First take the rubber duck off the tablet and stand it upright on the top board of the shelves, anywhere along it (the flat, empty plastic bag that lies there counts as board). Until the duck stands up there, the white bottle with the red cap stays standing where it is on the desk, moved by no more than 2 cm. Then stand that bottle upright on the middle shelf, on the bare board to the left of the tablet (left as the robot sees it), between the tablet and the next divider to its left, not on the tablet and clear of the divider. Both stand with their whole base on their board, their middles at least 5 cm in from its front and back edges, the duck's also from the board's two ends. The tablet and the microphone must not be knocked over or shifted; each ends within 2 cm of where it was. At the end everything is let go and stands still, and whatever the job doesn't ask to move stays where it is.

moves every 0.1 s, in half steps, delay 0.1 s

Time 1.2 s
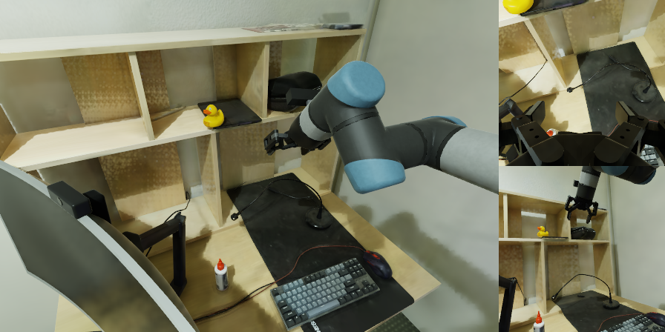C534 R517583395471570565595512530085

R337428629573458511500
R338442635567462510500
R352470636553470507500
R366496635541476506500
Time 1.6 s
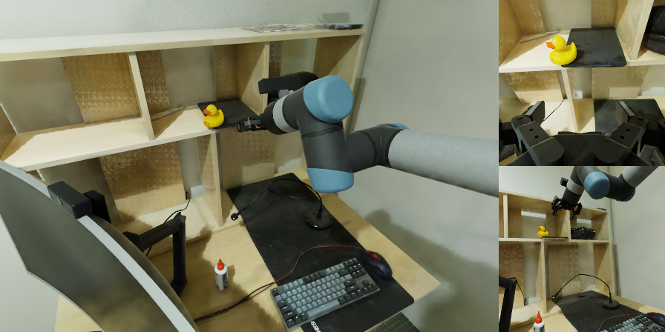C534 R498574411456547577588504548085

R394516614526484504500
R418528596514490503500
R446526565506494501500
R467522539
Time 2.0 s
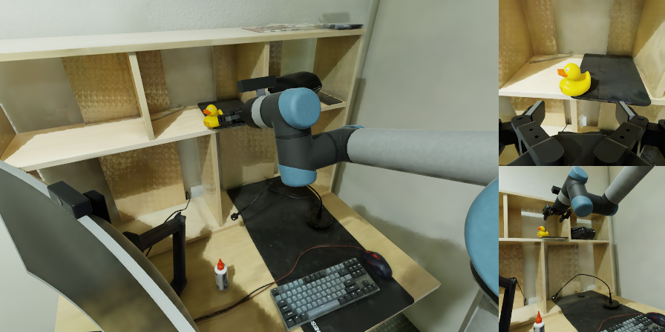C534 R486574425451538578585500553085

R482516522
R489512509
R492510505
R494508503
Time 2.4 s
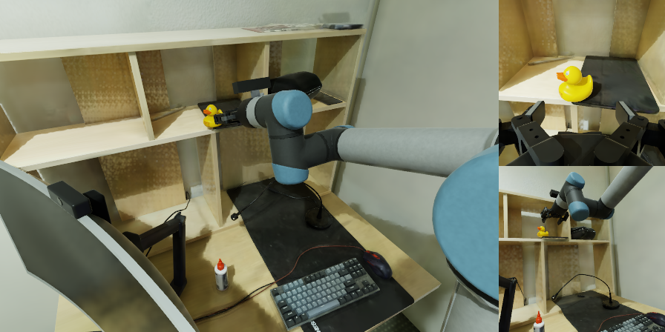C534 R484576427450537578584500554085

R496506500
R498504500
hold
hold
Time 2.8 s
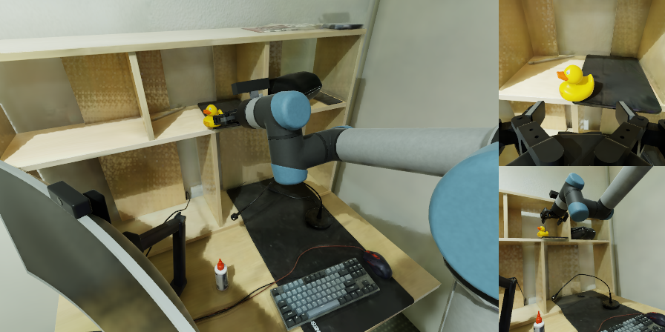C534 R484576428450538578584500554085

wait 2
R489506511
R478514524
R456526548
R440536570
R429544585
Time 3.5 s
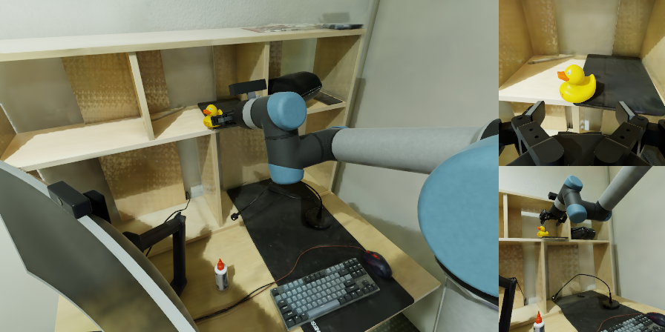C534 R480579431450538578584500554085

R426548595
R432546593
R440544588
R450536573
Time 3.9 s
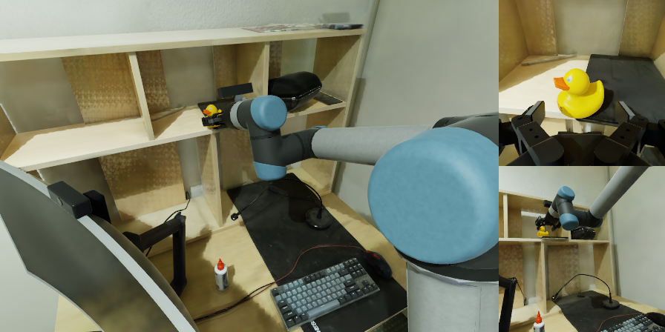C534 R472584442450538578584500554085

R459530562
R474522543
R482514528
R491508515
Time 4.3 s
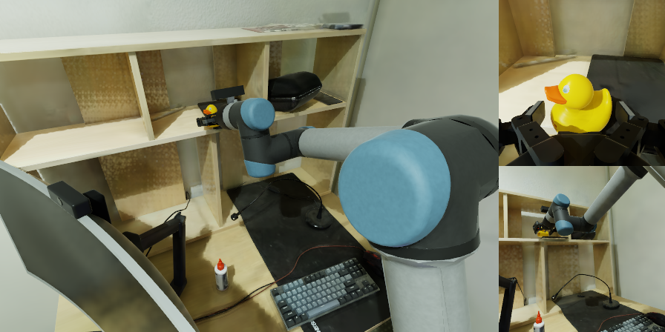C534 R467588449450538578584500554085

R497504508
R498500504500502500460
R500500502500502500460
R500500502500502500460
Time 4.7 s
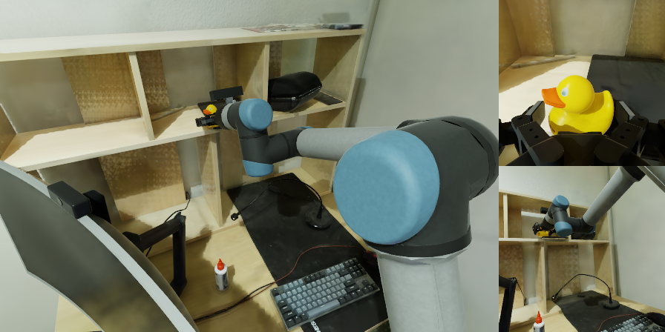C534 R466588450450538578584500554085

hold
R500500500500500500460
R500500500500500500460
R500500500500500500460
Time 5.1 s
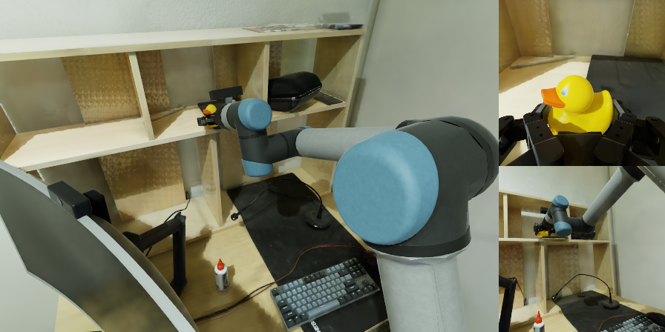C534 R466588450450538578584500554068

R503480494500500500460
R505462489
R517426468
R527392447
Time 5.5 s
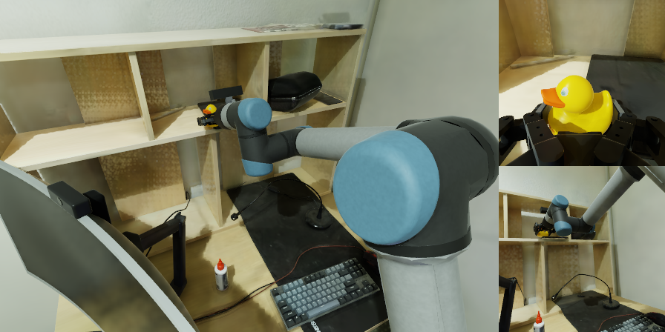C534 R467587449451539578584500554068

R541358422
R551338401
R553320395
R553306395
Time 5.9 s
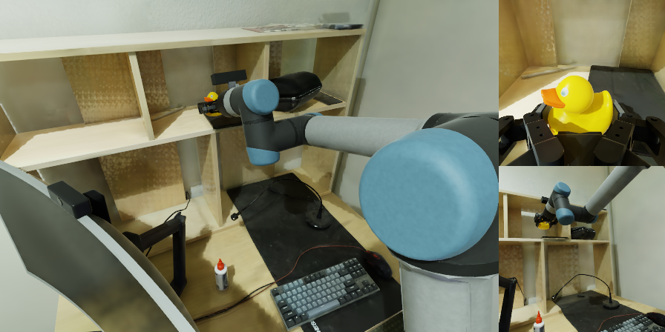C534 R471571441451538578584500554068

R544294412
R538284426
R526274449
R517268466
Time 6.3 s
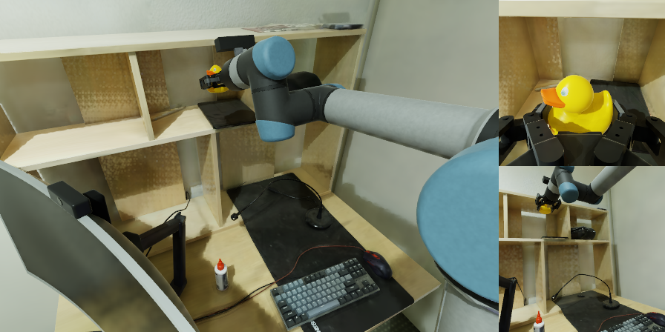C534 R476548432451539578584500554068

R502274496
R490282521
R468326563
R449372601
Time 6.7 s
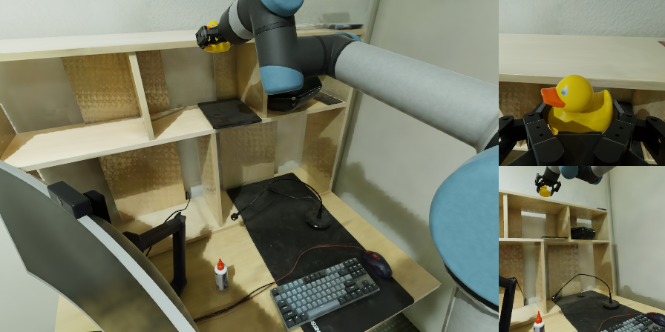C534 R475522433450538578584500554068

R435426630
R427468649
R426500655
R426520655
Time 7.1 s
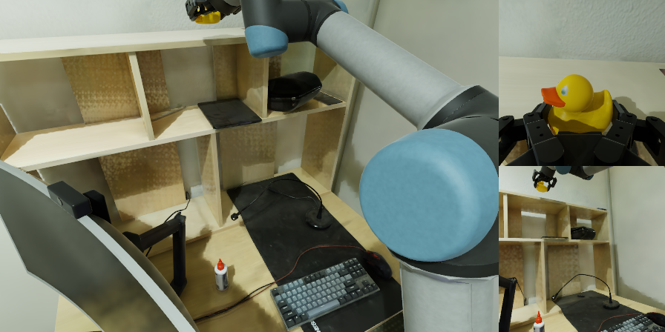C534 R466513448450538578584500554068

R441540624
R458556594
R477556558
R489552535
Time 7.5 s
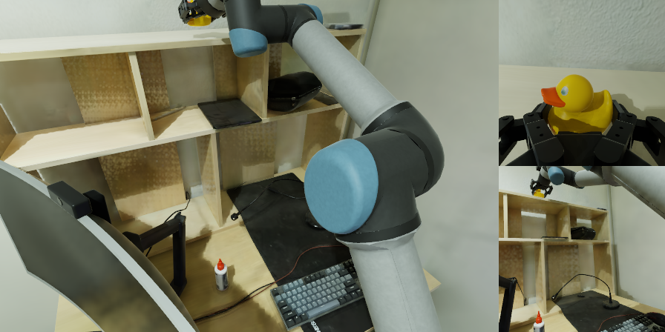C534 R459518463450538578584500554068

R498536518
R501524512
R503514508
R504504504
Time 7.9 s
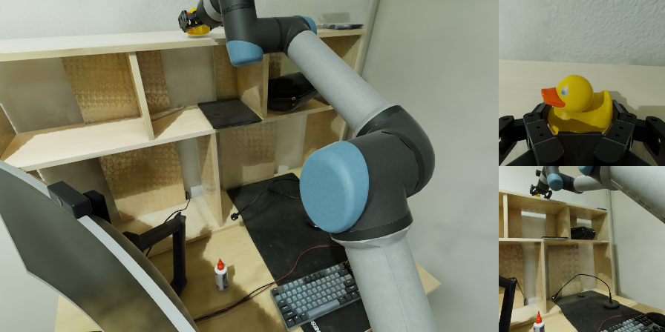C534 R458523465450538578584500554068

R506498501
R506498501
R506498501
R506498501
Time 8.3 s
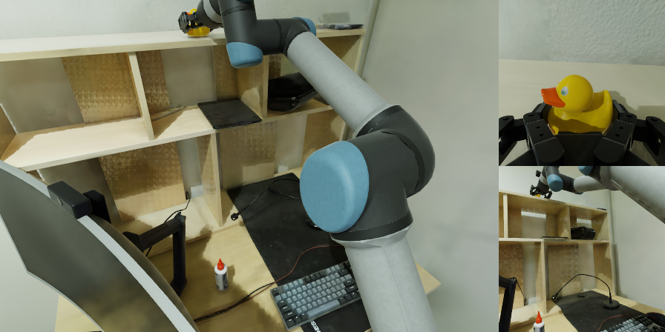C534 R458523465450538578584500554068

R506498501
R506498501500500498517
R506498499500500498517
R517490484500500500517
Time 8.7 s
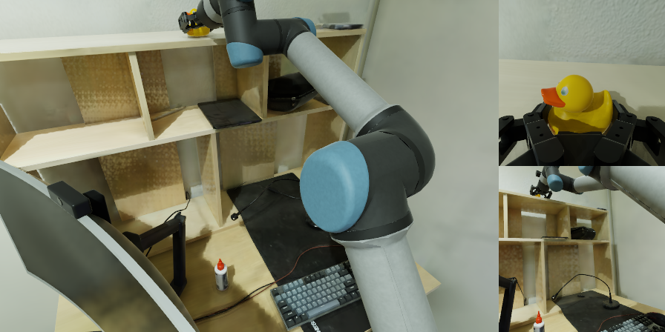C534 R458523465450538578584500554068

R525482470500500500517
R545468438500500500515
R560450410
R575442377
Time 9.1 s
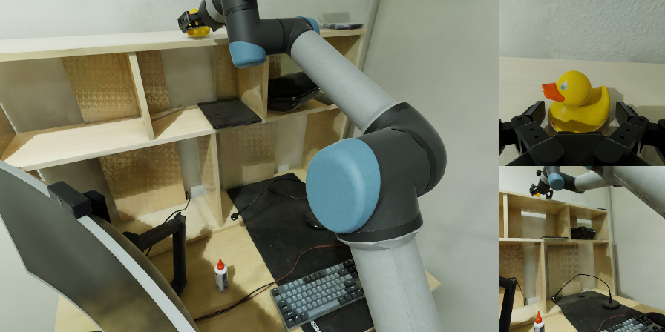C534 R461522461450538578584500554085

R585438352
R589456327
R589472311
R581516310500498500500
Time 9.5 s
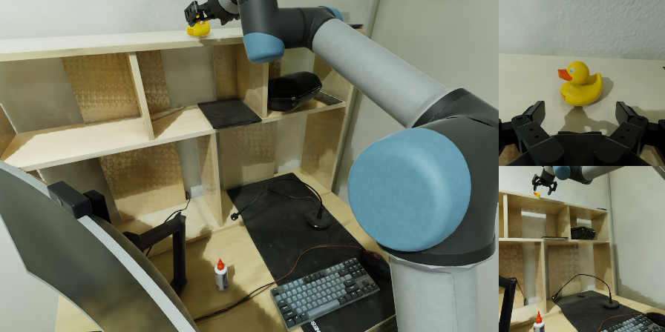C534 R471517444450539578584500554085

R573554311
R557602332500496498500
R543638354498494498500
R531664375498494498500
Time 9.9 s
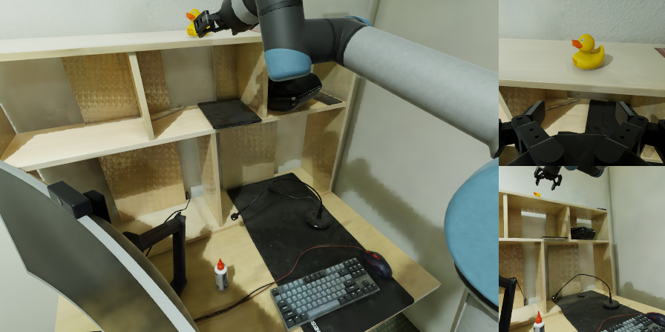C534 R479525423450540577584500555085

R524680389498492498500
R519688398498492498500
R515692404498492498500
R514692406498492498500
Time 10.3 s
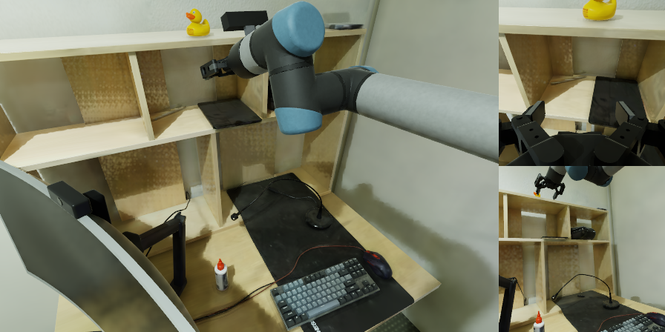C534 R481549411448542575582500557085

R514694406498492498500
R512694407498492496500
R512694407498492496500
R512694409498492496500
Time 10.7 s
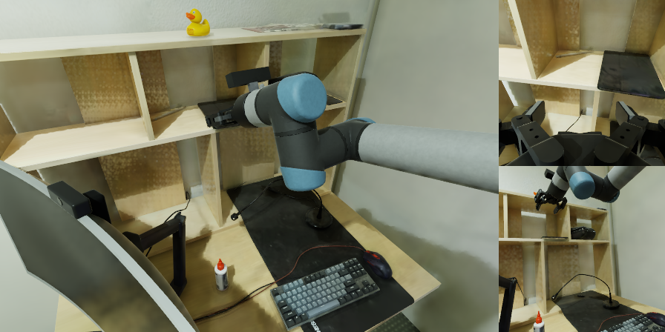C534 R483573401447544573580499559085

R512694409496492498500
R512696411496492498500
R512700413496492496500
R510702413496492496500
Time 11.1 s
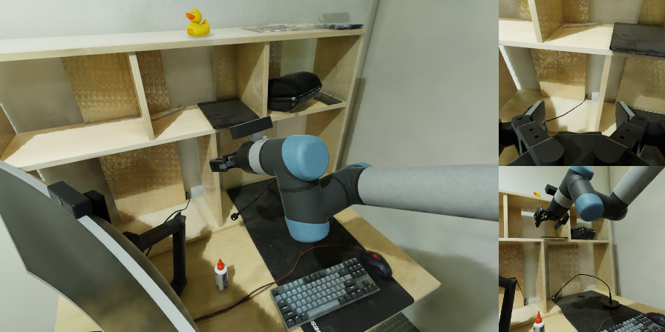C534 R485597391445545570579499562085

R510704413496492496500
R510706413496492496500
R512706413496492496500
R512706415496492496500
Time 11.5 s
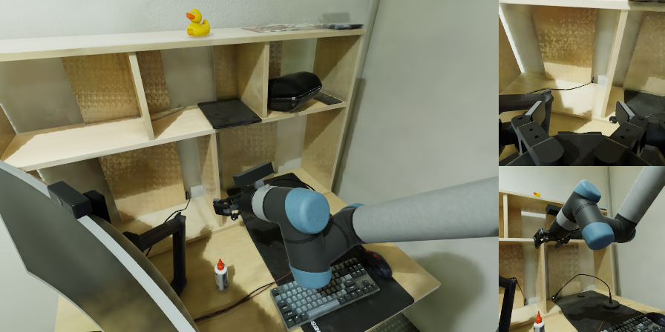C534 R486621381444547568577499564085

R512706415496492496500
R511708423496494496500
R512710431496494498500
R511712443
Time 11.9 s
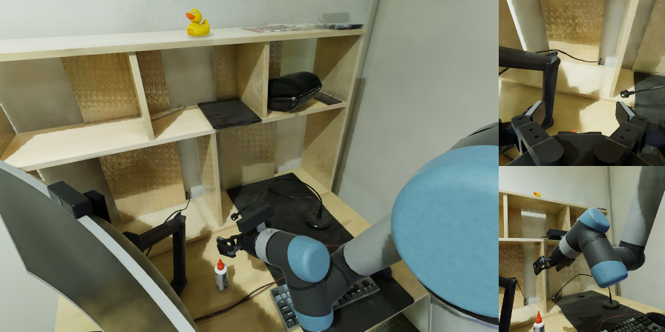C534 R487646371442549565575499566085

R512714451
R511706463
R509696471
R508662479
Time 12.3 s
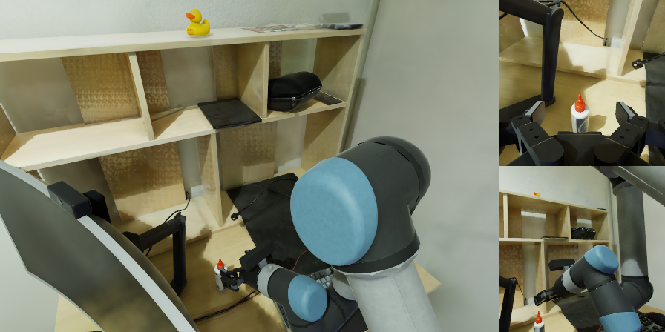C534 R489672366442550564574500567085

R507632485
R503588490
R501554494
R500530496
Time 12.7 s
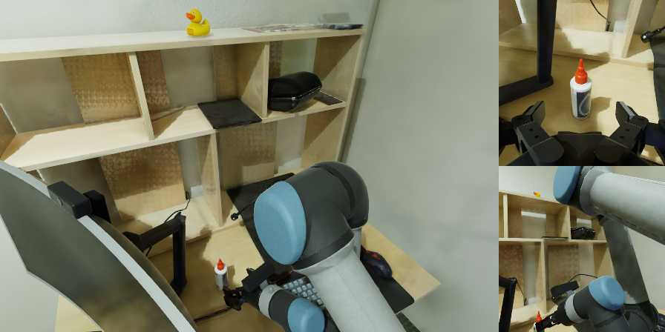C534 R490686365442550564574500567085

R498514498
R498508498
R496504500
hold
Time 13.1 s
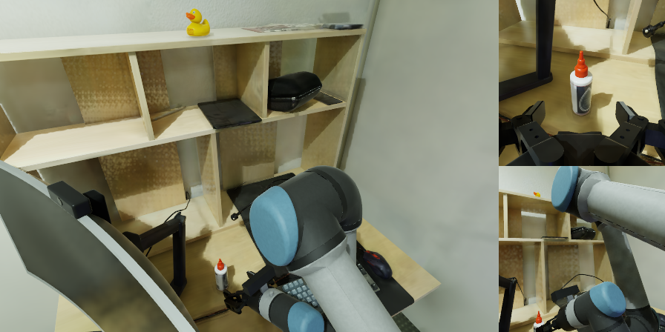C534 R490688365442550564574500567085

hold
hold
hold
hold
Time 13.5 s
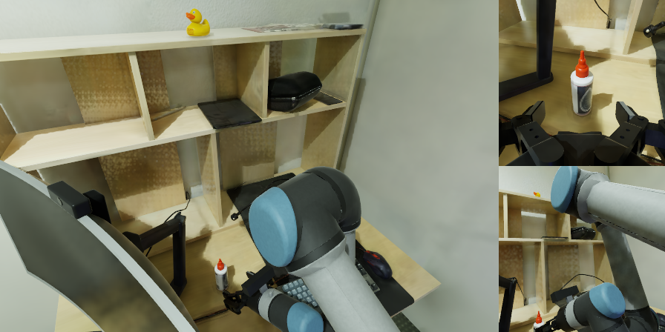C534 R489688365441550564574500567085

hold
R489508513
R476518528
R455536554500500498494
R436552574500500498494
R429560581500500498483
R425564583500500500483
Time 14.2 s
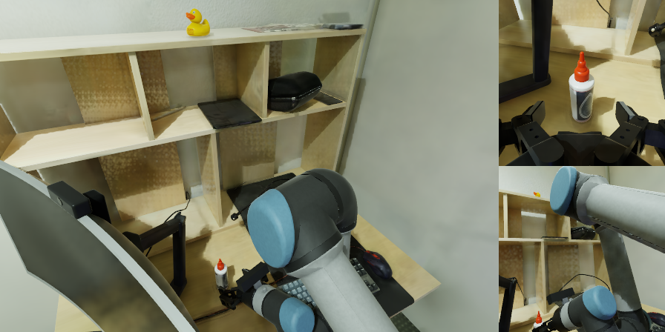C534 R483693372442550564574500567080

R436556572500500500489
R447548559500500500489
R463534539500500500493
R478522524500500500494
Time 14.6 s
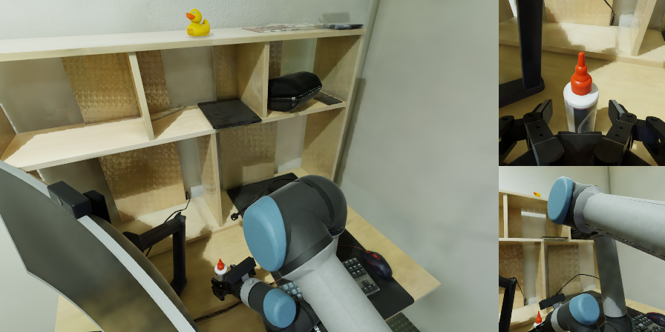C534 R476699380442550564574500567068

R487512513500500500486
R495506507500500500486
R498504504500500500460
R498502502500500498460
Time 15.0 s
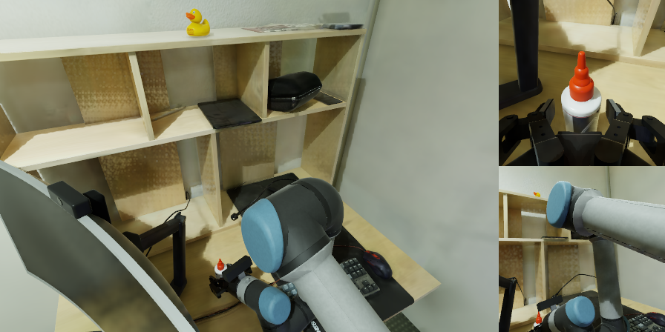C534 R474700382442550564574500567056

R500502500500500498460
R500500500500500498460
R500500500500500500460
R500498500500500500461
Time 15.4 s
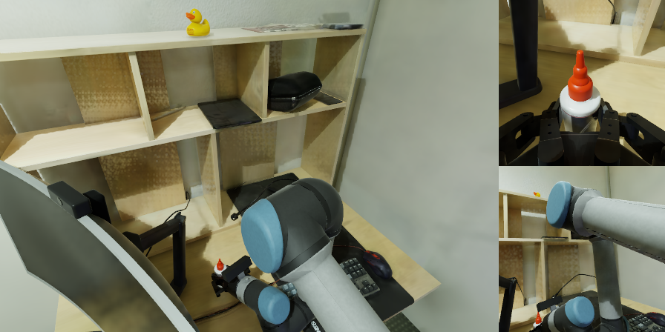C534 R474701382442550564574499567039

R500498500500500500461
R500476500
R500456500
R500408500
R500366500
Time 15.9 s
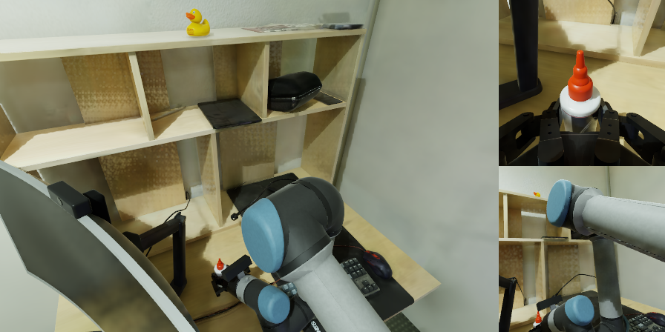C534 R474699382442551564574499567039

R500322502
R498292504
R497274508
R495264512
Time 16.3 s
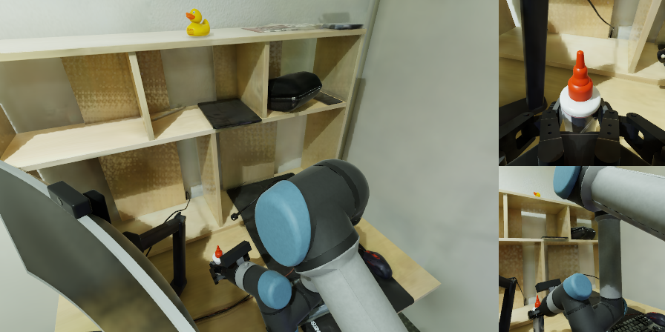C534 R474678382442551564574499567039

R492262521500502502490
R488260527500504502490
R485260537502506502490
R482260546502508502490
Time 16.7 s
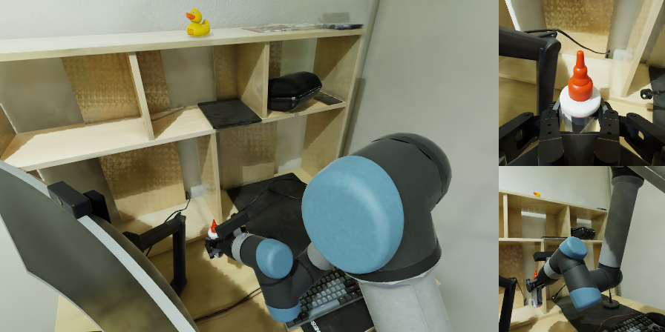C534 R472652385443551564574500567039

R477262554502508502490
R473262561502508502490
R470264565502508502490
R468264569502510502490
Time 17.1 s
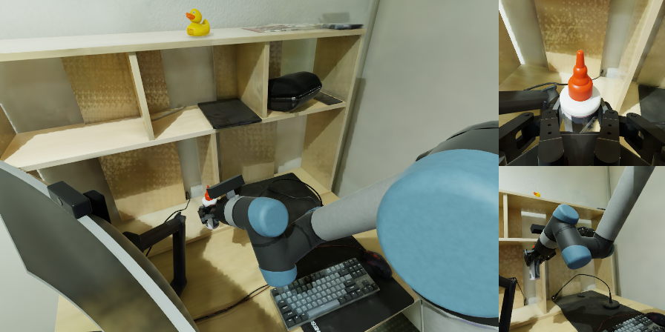C534 R468625392445551566576499564039

R468264571502510502490
R468264573502510502490
R465266577502510502490
R463270582502510502490
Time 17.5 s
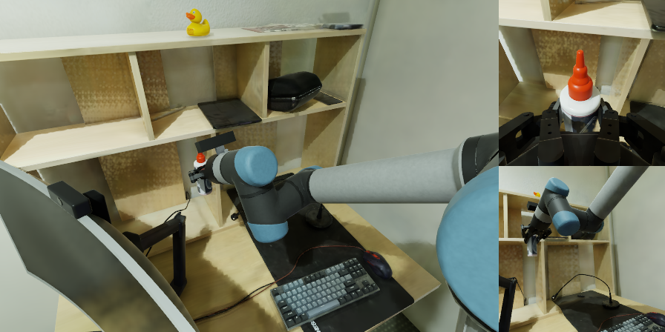C534 R464599401448552568579499561039

R455292600502510504490
R447314619502508504490
R436360640502506502490
R426402659
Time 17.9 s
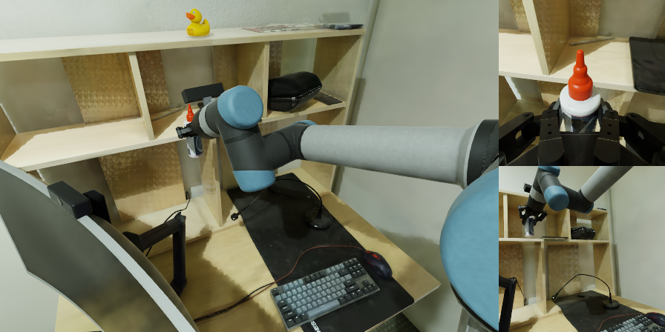C534 R457576413450551570581500559039

R421446670
R417476674
R418498676
R417510674
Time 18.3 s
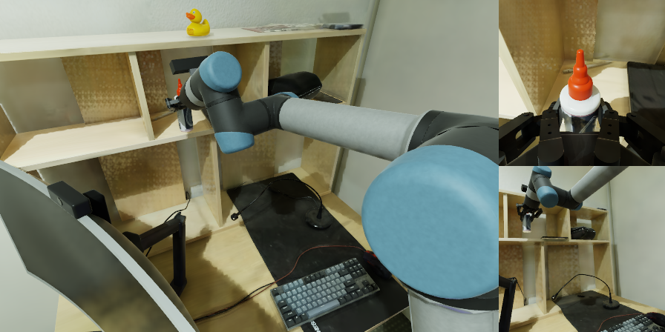C534 R447569433450551570581499558039

R433528647
R448544617
R469546577
R484544548
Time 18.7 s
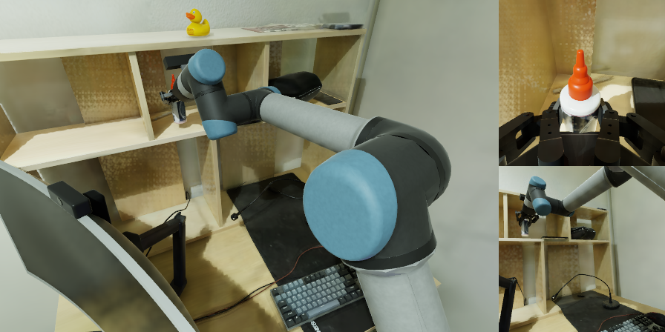C534 R438573450450551570582499558039

R494532527
R499518516
R501508510
R503504508
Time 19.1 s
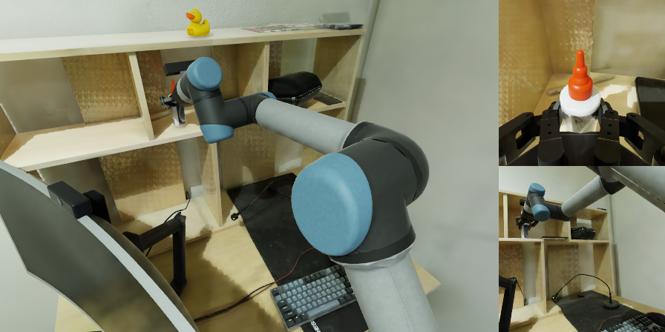C534 R437577452450551570582499558039

R503500506
R505498506
R504498504
R502498504
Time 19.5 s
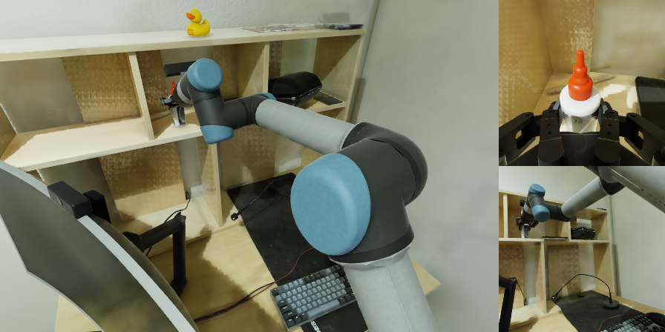C534 R437577453450551571582499558039

hold
hold
hold
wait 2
R500500498500502500529
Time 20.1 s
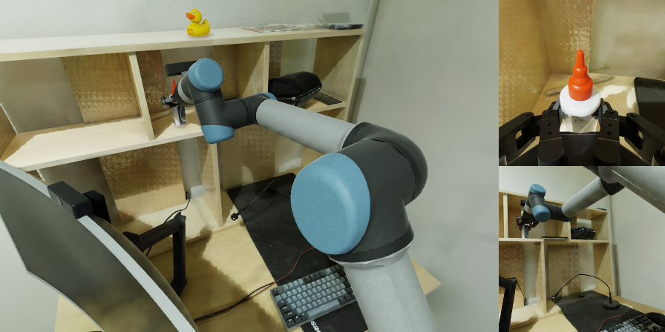C534 R438577453450550571582499558039

R500500498500502500529
R509498485500502500529
R517496470500500500529
R535492443500500500524
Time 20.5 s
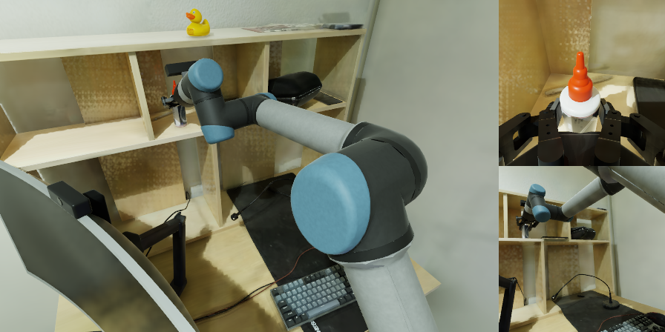C534 R438578453451551571582499557059

R553484419500500502508
R569478395
R581474378
R583472374
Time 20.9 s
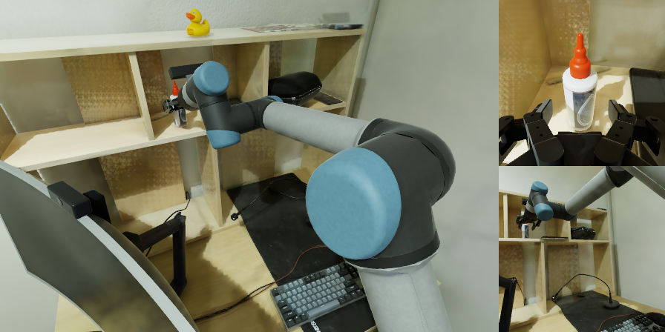C534 R445577444451551571582500557068

R583472374
R570476391
R558478408
R540482434
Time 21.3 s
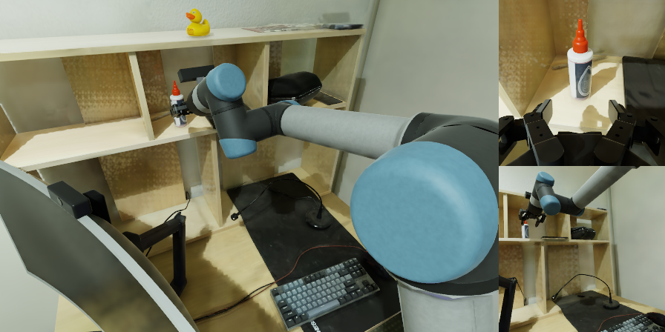C534 R454576431451551571582500557068

R526484455
R516486472
R508488481
R505488488
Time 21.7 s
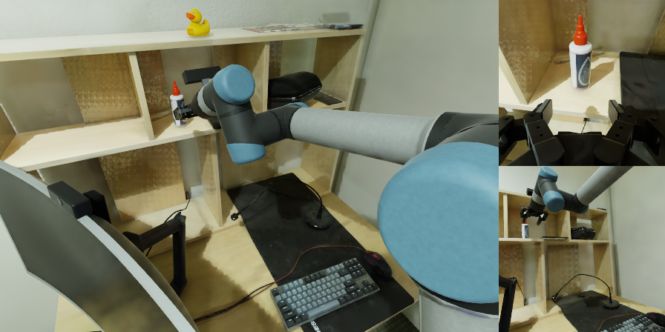C534 R457575427451551571582500557068

R503490490
R501492494
R500496498
hold
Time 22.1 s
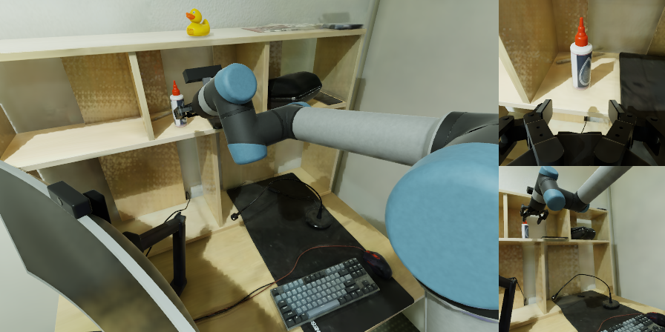C534 R457574425451550571582500557068

hold
hold
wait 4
R498504502
R498504502
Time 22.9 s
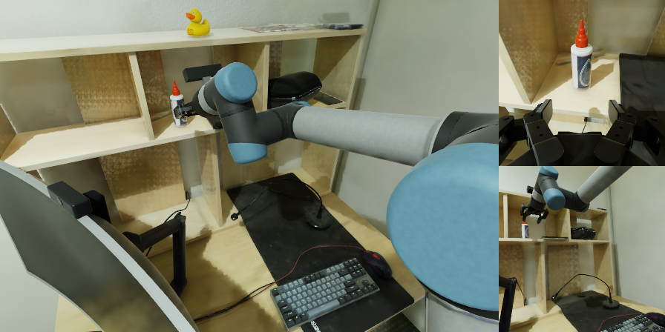C534 R457573425450550571582500557068

R498506502
R498506502
R500504500
hold
hold
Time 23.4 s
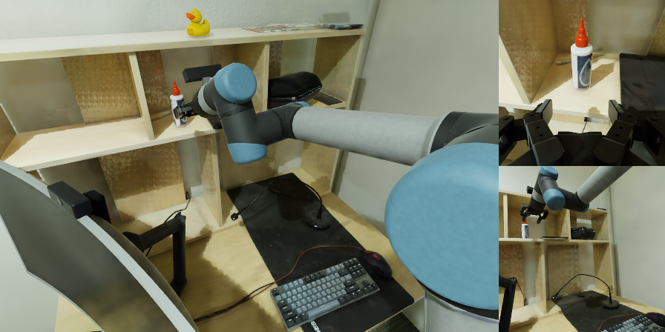C534 R457573426451550571582500557068

hold
hold
hold
hold
